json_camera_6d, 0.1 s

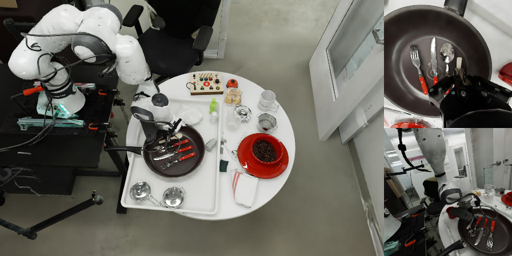R -131 57 1421, 0 52 86, -35 -80 49, 12. Camera 1284, 0 -52 -85
{"arm": {"position": [-0.131, 0.057, 1.421], "rotation": [-0.935, 0.304, -0.181, -0.354, -0.799, 0.486], "gripper": 0.012}}

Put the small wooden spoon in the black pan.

{"arm": {"position": [-0.131, 0.057, 1.421], "rotation": [-0.936, 0.303, -0.180, -0.353, -0.799, 0.486], "gripper": 0.030}}
